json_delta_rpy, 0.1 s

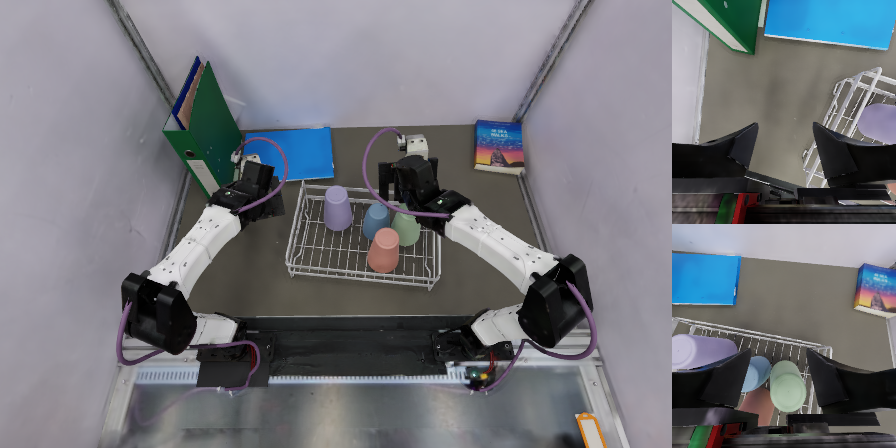R 373 -135 210, 86 6 -50, 8 -100 2, 86. L 326 252 166, 63 23 -75, 26 -96 -8, 86. Camera -163 8 944, 49 4 -87, 0 -100 -4

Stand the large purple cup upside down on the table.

{"right": {"position": {"x": -0.3, "y": 10.2, "z": -1.5}, "rotation": {"roll": -0.2, "pitch": 1.0, "yaw": 2.2}}, "left": {"position": {"x": -1.0, "y": 3.9, "z": 2.2}, "rotation": {"roll": 0.0, "pitch": -0.1, "yaw": -0.4}}}
